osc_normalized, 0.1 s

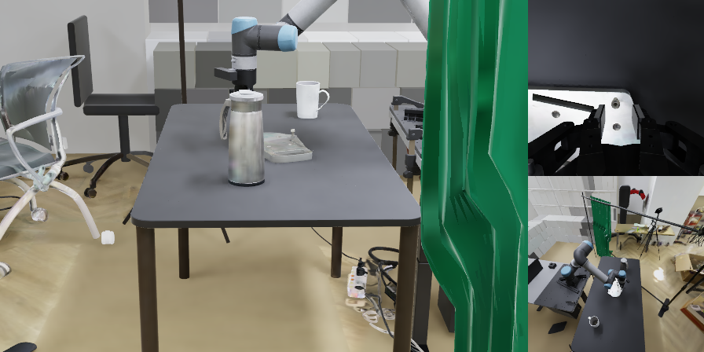R 649 69 90, 0 0 -100, 62 -78 0, 31. Camera 418 2327 614, 7 -95 -30, -100 -8 1

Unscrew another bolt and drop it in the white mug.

[-0.001, -0.002, -0.004, 0.000, 0.000, 0.000, 0.27]
